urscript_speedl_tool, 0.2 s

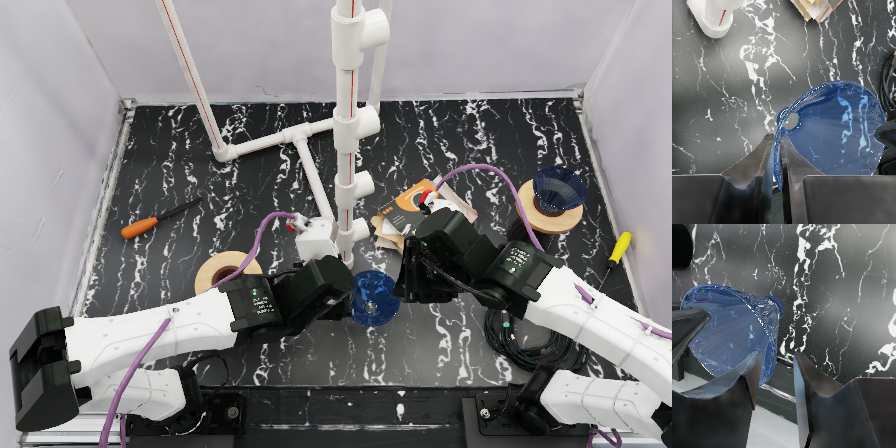R 97 794 339, -42 80 43, 91 39 17, 23. L 0 812 342, 39 65 65, 91 -38 -17, 5. Camera 976, -2 86 50, 100 2 0

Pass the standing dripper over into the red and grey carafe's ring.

speedl(in_tool([0.001, 0.002, -0.074, 0.00, 0.00, 0.00]), a=5) # right
rq_move(188) # right
speedl(in_tool([-0.001, -0.001, 0.001, 0.00, -0.01, 0.01]), a=5) # left
rq_move(255) # left
